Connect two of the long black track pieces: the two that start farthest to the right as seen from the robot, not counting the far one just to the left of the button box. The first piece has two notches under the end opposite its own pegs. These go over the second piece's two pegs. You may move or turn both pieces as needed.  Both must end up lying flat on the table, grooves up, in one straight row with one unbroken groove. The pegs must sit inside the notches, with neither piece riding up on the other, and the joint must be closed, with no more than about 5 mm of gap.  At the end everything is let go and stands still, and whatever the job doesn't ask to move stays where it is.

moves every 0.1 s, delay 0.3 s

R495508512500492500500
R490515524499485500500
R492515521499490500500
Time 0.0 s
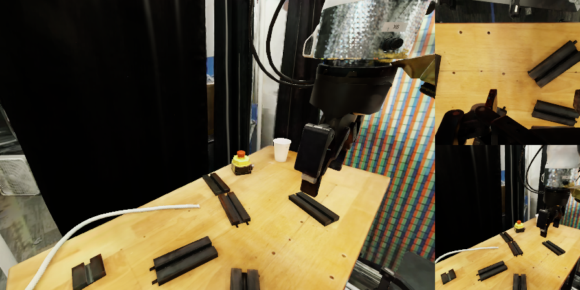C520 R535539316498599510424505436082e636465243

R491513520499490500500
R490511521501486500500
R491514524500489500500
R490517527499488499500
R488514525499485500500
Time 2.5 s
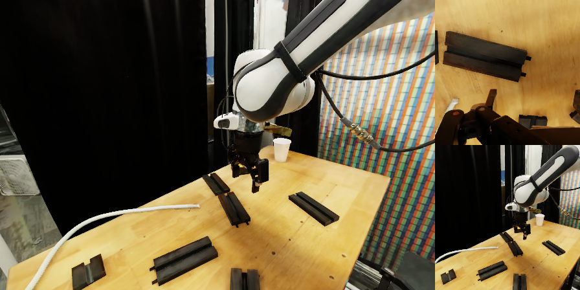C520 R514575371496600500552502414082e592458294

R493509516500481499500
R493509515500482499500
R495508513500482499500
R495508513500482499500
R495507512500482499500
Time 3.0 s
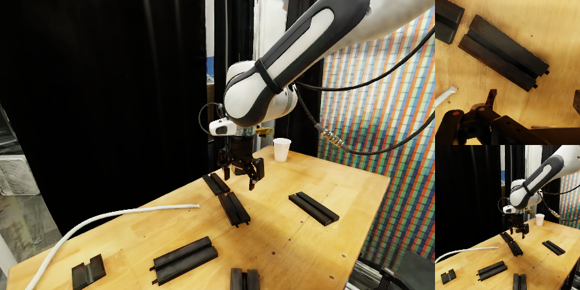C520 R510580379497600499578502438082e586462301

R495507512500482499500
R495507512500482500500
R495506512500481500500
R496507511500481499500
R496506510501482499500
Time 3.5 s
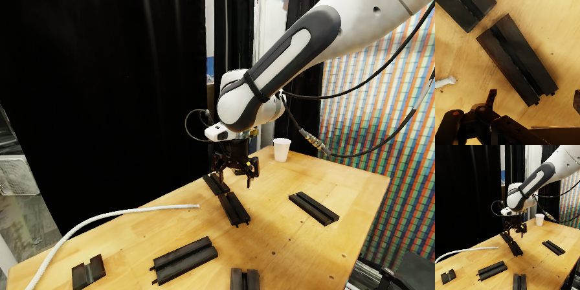C520 R508585385498600499595501468082e582466307

R495506510501482500500
R496505510501482500500
R496506510500482500500
R496505509500483500500
R497503505500490500500
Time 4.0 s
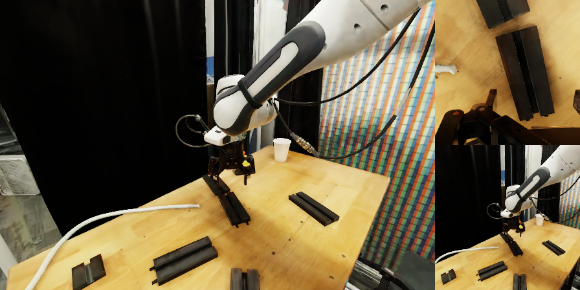C520 R506588390500600500600500502082e580469312

R498502504500495499500
R497503504500495499500
R497504507500495500500
R498505507500496500500
R498503507501496500500
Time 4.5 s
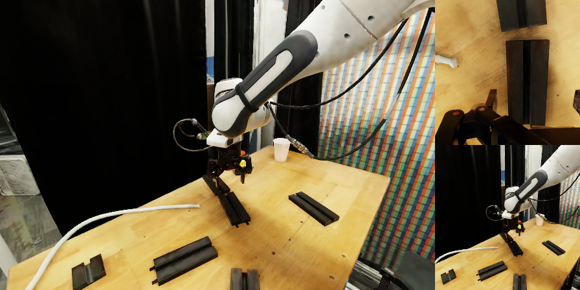C520 R505590393500600500597500523082e579471315

R497502503e504503508
R498501501e505502506
hold
hold
R498500499
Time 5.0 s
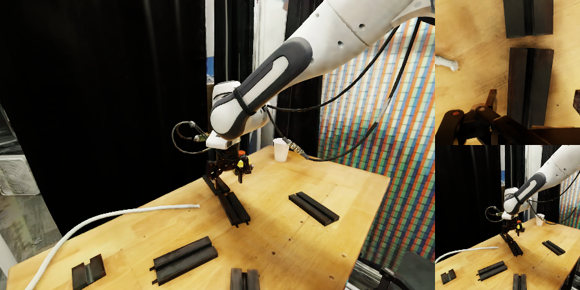C520 R504591395500600500596500529082e578473317

hold
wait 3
R500513501500501500500
R500524502
R500528503500502500500
R500520503
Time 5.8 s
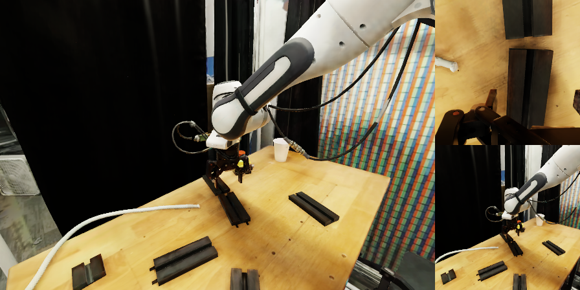C520 R504592395500600500596500529082e579474319

R500507502e503504507
R500506501e505504508
R500509502
R500511502
R498509500
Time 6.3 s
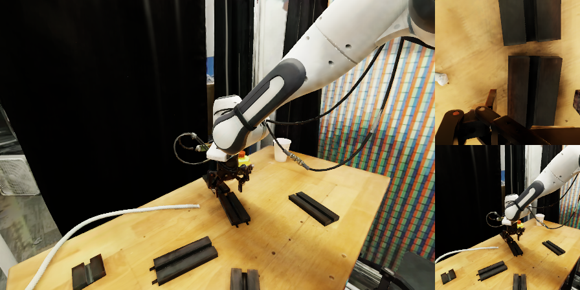C520 R504602396501600500596499527082e577478323

R499506500
R500506501
R500507502
R500506502e504504507
R500502501e505502505
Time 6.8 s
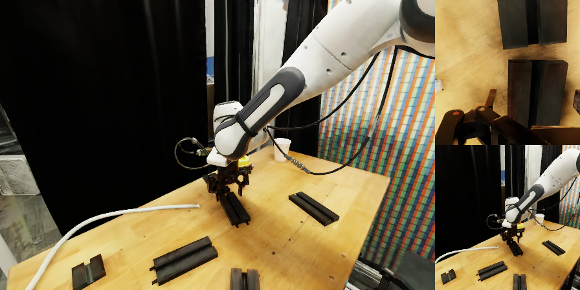C520 R504606396500600500596500527082e577480325

hold
hold
hold
hold
hold
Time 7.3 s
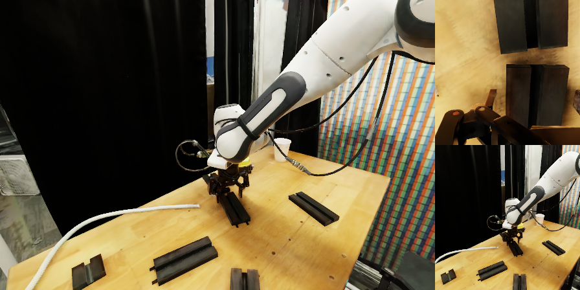C520 R504608397500600500596500527082e578481327

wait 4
R500500500500500501460
R500500500500500501460
R500501500500500500460
R499501500500500500460
R499501500500500500460
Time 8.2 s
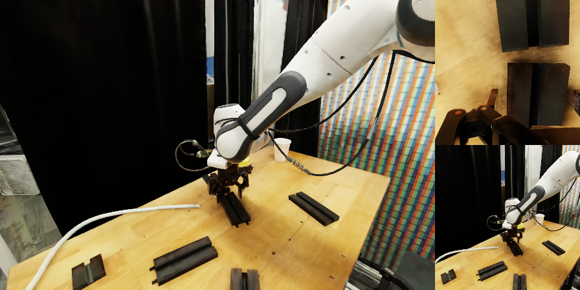C520 R504608397500600500596500527075e578481327

R500501501500500500460
R500494501500500500460
R500487501e508496500
R505480501499503500490e511491497
R510478502500505500490
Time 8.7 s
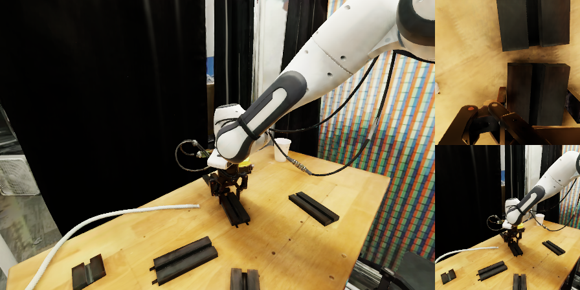C520 R504608397500600500596500527064e579480327

R507487501500516500490
R501497497500527500490
R499502498500535500490
R499501500500541500490
R500499500500543500490
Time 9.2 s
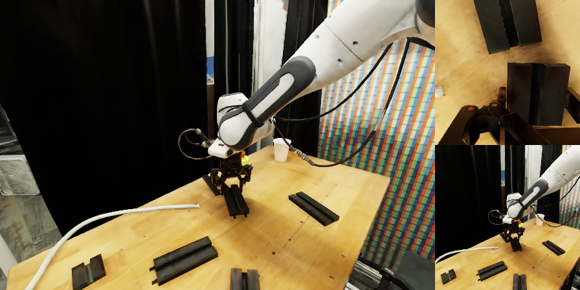C520 R506600398500600500600500509064e581477325

R499498499500542499490
R500498499500536499490
R500499499500531500490
R515499504500525500490
R529499508500519500490
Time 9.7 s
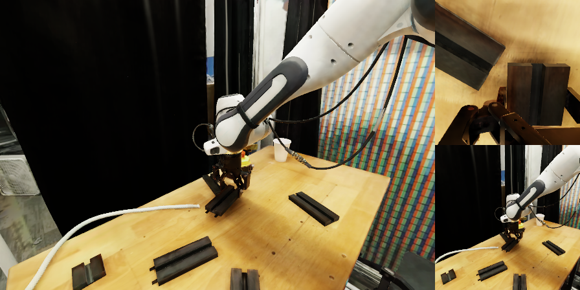C520 R506601398500600500578500438064e578477322

R523498506500510500490
R520500505500511501490
R521501504500516500490
R532501509500518500490
R531500509500518501490
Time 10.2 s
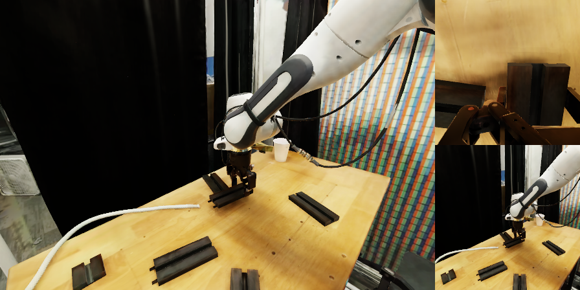C520 R515600401500600500550499413064e580475321

R525500506500519501490
R524501505501519500490
R523500506501518500490
R522500505500518500490
R521500505500518500490
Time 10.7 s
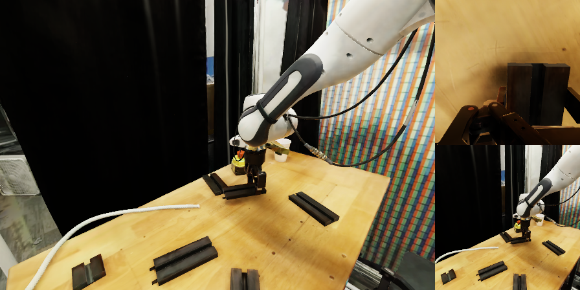C520 R529601405500600499517499401064e583473320

R520500505500518500490
R519500505500518500490
R518500505500518500490
R517500504500518500490
R516500503500519501490
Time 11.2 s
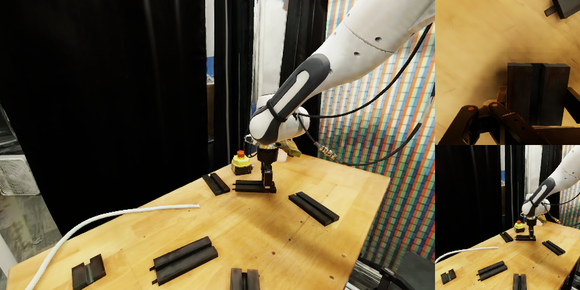C520 R541602408501600500482500402063e585471320

R515500503500519501490
R514500504501518500490
R513500503501518500490
R512500503500518500490
R513500502500518500490
